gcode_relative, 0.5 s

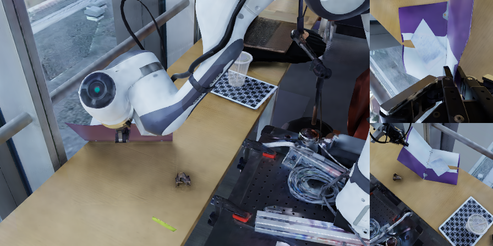R 639 127 184, 31 -57 -76, -37 66 -65, 11. Camera 118 752 826, 37 -69 -63, -88 -48 0

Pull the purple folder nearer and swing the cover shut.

G91 G1 X37.7 Y-69.3 Z26.8 A21.6 B11.6 C0.0 S0.0
